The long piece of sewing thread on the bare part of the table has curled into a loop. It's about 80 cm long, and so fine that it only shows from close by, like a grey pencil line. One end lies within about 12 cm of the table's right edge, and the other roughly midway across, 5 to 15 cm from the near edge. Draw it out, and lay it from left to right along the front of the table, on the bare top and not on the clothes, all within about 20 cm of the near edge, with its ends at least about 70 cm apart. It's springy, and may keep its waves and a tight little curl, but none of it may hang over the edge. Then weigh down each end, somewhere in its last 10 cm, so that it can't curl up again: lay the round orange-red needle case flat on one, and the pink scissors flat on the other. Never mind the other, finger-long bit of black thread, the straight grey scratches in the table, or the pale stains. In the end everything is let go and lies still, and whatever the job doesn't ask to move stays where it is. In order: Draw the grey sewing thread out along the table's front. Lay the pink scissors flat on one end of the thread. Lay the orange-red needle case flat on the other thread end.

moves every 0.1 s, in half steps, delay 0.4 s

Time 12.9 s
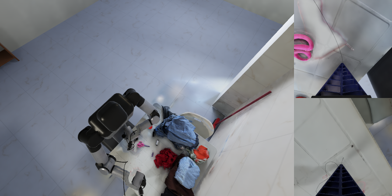C563 R481900230502599489403499476001e424817262 L463901327500600500403500522000e514814358

Re494496492
R503496498e497494490
R506494495
R510494497
R508494497
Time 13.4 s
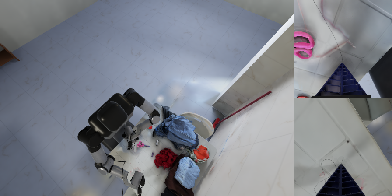C563 R478900232502599490402500479001e421819262 L464901328500600500403500524000e515813359

R508496497
R505498496
hold
hold
hold
